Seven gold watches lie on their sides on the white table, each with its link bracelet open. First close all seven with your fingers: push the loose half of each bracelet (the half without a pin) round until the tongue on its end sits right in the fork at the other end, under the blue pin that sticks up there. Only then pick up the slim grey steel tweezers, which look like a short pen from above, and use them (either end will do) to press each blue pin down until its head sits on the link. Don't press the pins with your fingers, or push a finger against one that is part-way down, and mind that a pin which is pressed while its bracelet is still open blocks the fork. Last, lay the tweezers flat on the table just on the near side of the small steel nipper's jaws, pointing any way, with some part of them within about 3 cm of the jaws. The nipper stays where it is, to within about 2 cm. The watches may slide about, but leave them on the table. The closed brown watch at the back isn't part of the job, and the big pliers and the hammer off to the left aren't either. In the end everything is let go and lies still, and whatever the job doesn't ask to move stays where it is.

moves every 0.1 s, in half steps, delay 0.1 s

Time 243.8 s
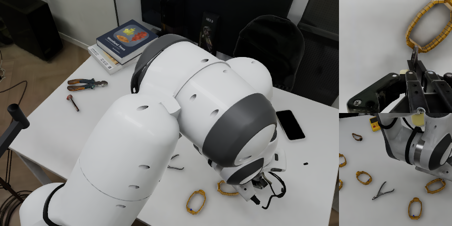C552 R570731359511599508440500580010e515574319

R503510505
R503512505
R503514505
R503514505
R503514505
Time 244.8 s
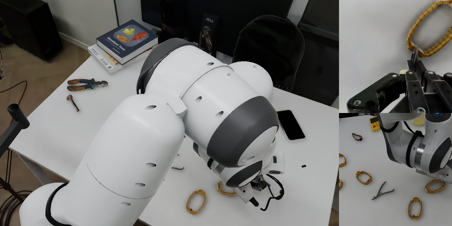C552 R570734359511599508440500580010e517576320

R502502503
hold
hold
R498504501
R497504499
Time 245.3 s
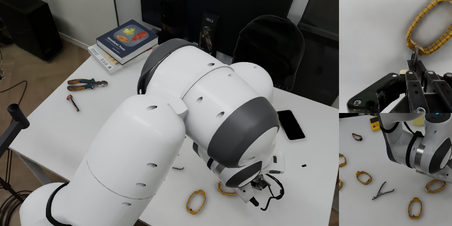C552 R571734360512599509440500580010e517576320

R497504499
R497486499
R497466499
R478444488
R458422480
R429422465498502501491
R407430454
R402444450
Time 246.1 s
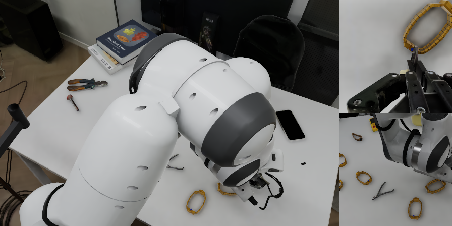C552 R568729359512599510439500580010e514572318

R396456449500506500491
R395464447500506500491
R403470452500508500491
R401470453500506500491
R401470455500506500491
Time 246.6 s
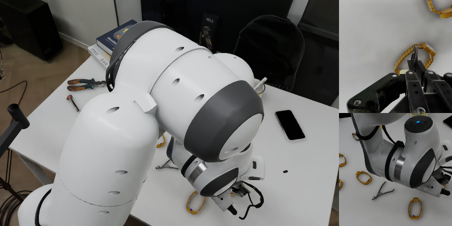C552 R552727351512599509440500580010e508566316

R406470457500506500491
R410472459500506500491
R420474462500508500491
R429476468500508500491
R448476477500506500491
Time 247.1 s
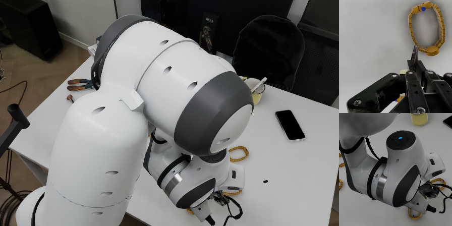C552 R537726344512599509441500581010e504563316

R456480481
R463484484
R464486485502506499491
R466488489502506499491
R473488492500506500491
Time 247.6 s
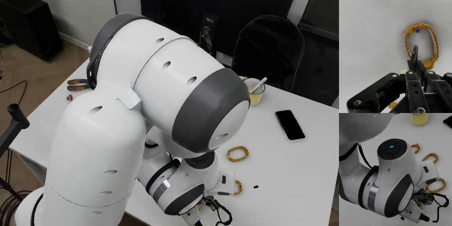C552 R531727341513599509441500581010e503563317

R478494493
R479500494
R479504494
R479508494
R482504495
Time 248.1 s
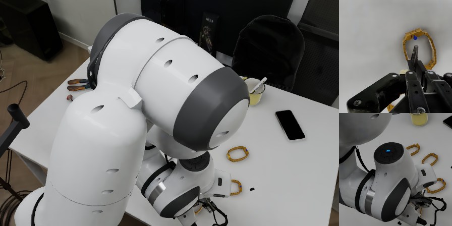C552 R529727340513599509442500581010e503563317

R486500497
R489496498
R490494499
R491492501
R491492501
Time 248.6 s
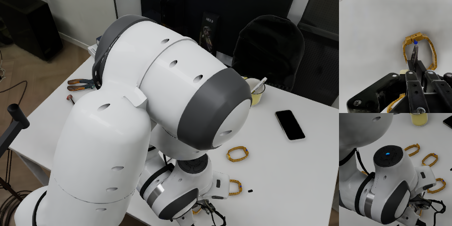C552 R528729339513599509442500581010e504565319

R491492501
R493492497
R498492497
R502492496
R505492497
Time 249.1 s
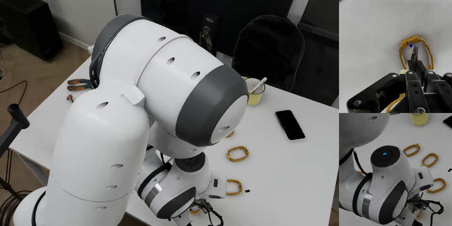C552 R526729340512599509443500582010e503565319

R503494498
R502496499
hold
hold
hold
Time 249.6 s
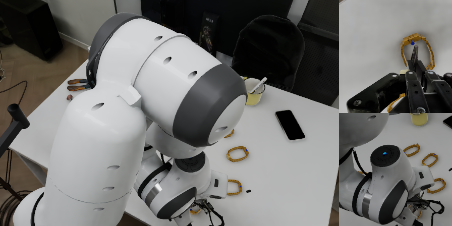C552 R527727339513599509444500583010e502564319

hold
R498510497
R497518495
R497522495
R498526497
R501528497
R503528501
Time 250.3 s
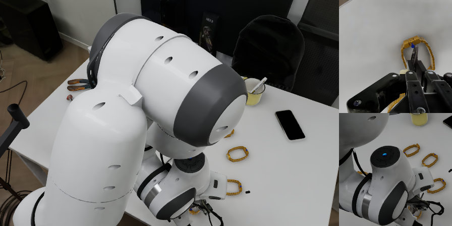C552 R526728339513599508443500582010e503564319

R505528504
R506526506
R507528507
R507530507
R507532507
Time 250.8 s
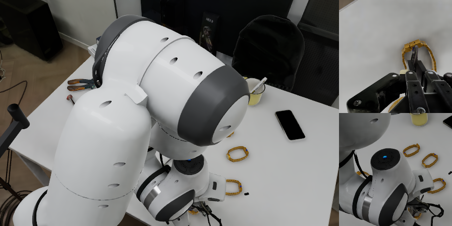C552 R526730338512599508443500582010e504566320

R507534507
R507534507
R507532507
R507528507
R507524507
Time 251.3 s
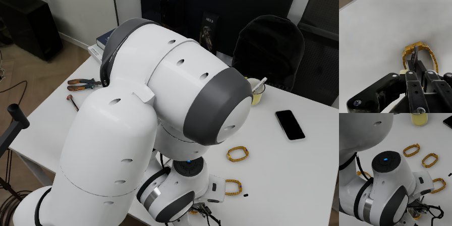C552 R526732338513599508443501582010e506568322

R507520507
R507520507
R506518506
R503514505
R502508503
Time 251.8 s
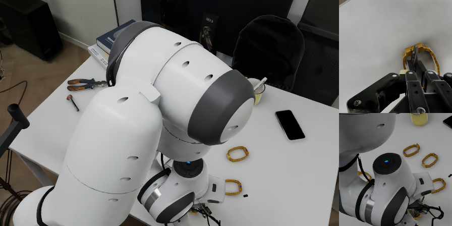C552 R526734338513599508443501582010e507570323

R501504502
R501504502
R501504502
R501488502
R501472502
R481460510499496503490
R458448520499492503490
R429450528498490504490
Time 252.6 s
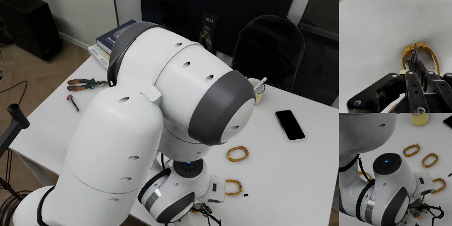C552 R527734340514599509443500582010e506570324

R404454533496490505491
R397460530496492505490
R395468529496494505491
R397472525496494505491
R405476523495494503491
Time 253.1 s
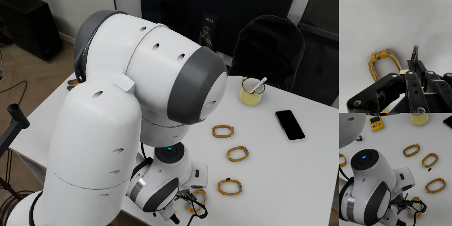C552 R512730347511599510437499577010e496566327

R406476521495494503491
R405478523495494503490
R407478523497496502491
R406480524497494502490
R405484527495494503491
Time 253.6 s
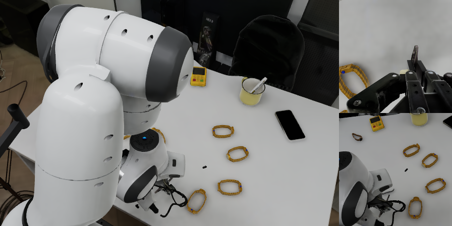C552 R496730354510599509432500574010e484565332

R427484520495496503490
R438490519495494503490
R448494515496494505491
R456504510498496504491
R463512505
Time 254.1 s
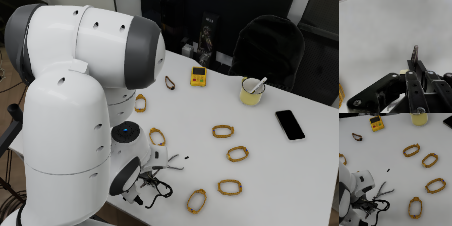C552 R484730359508599509428500569010e475566335

R474522500
R482528498
R489528498
R491524497
R491522497
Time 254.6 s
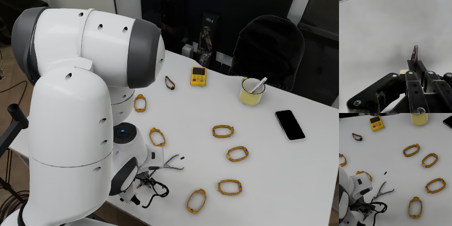C552 R481734359507599508427500569010e475569338

R492516498
R490512499
R490508499
R490506499
R492504498
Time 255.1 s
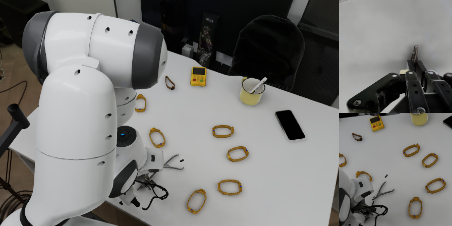C552 R481738359508599508427500569010e476573342

R492502498
R492502498
R492500498
R492498498
R492498498
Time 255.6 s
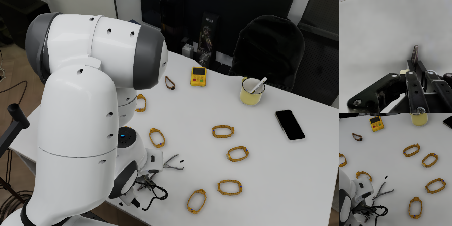C552 R481739359508599508427500569010e476574343

R492498498
R492498498
R493498497
R496498498
R498498497
R499498496
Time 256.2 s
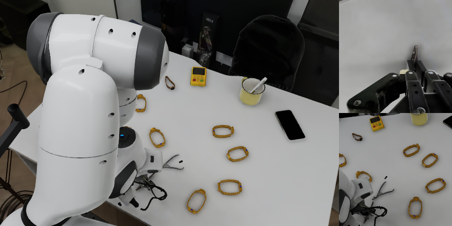C552 R480739360507599508428499569010e476574343

R499498496
R499498496
R499498496
R499498496
R499498496
R499498496
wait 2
R501496497497500499519
R501492497497500499519
R500490500498500501518
R501486504500498500508
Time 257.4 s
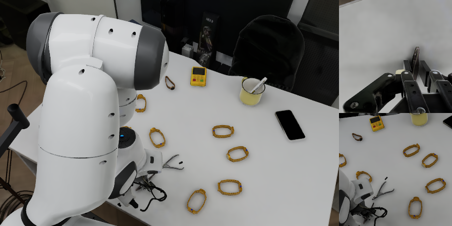C552 R480739358507600507428500570025e476574342

R500476507
R501466509
R501440509
R501416509
R499388510502498499532
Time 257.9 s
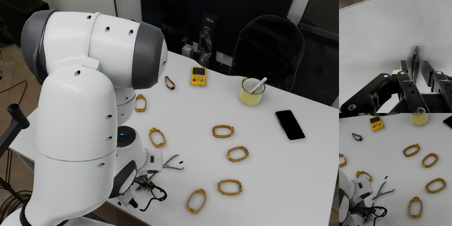C552 R480736358507600507429500570029e474570339

R499366510502496499532
R500362507502496499540
R494364509503494501540
R486398507505494504538e439426361
R482432505503494505528e470452400
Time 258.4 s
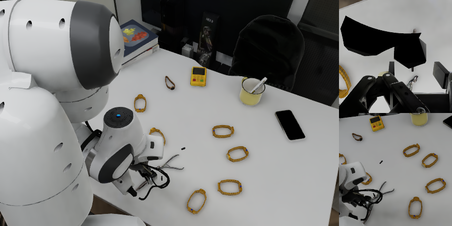C552 R482718359509599505430503571066e462555321

R481456503503494505518e490470435
R486474504503496505509
R493486507
R498490511
R500490514
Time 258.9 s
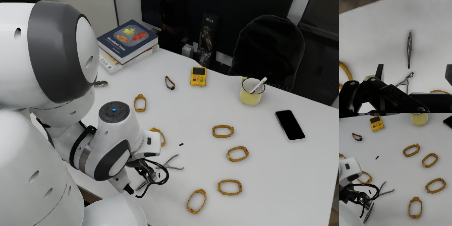C552 R480712357508600506429502570089e458550311

R498490516
R500490514
R501492512
R503494508
R502498503
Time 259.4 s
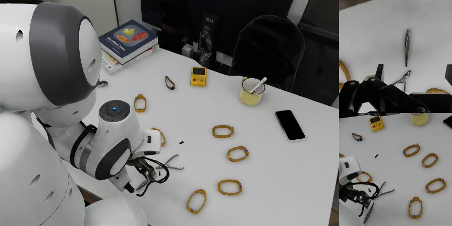C552 R480711359507599507428500569089e459549310

hold
hold
hold
hold
hold
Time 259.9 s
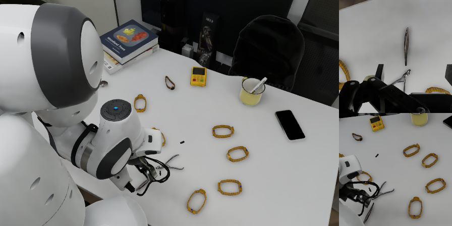C552 R480711359507599508428500570089e459549309

hold
hold
hold
hold
hold
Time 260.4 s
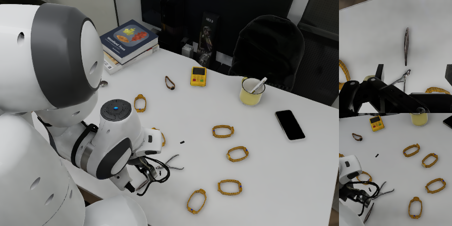C552 R480711359507599508428500570089e459549309

hold
hold
hold
hold
hold
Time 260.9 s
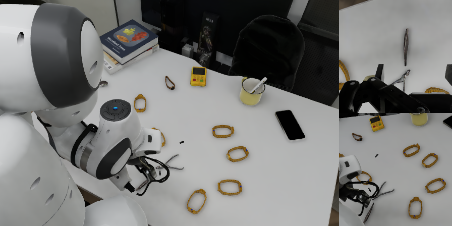C552 R480711359507599508428500569089e459549309

done
